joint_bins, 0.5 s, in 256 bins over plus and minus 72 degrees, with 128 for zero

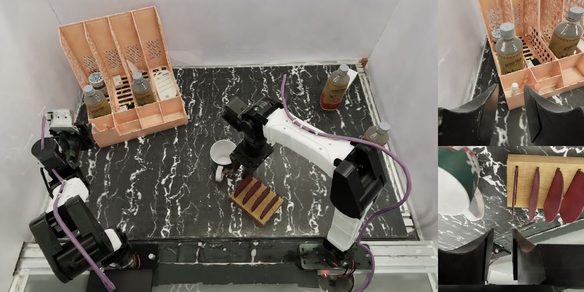R joints 45 101 89 -74 0 86, 216 -44 137, 4 4 -100, -67 -74 -6, 26. L joints 34 70 26 39 33 6, 348 435 189, 100 3 -7, 3 -100 -6, 34. Camera -178 -3 938, 51 3 -86, 0 -100 -3

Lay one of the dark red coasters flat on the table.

128 128 128 128 128 128 72 128 128 128 128 128 128 96
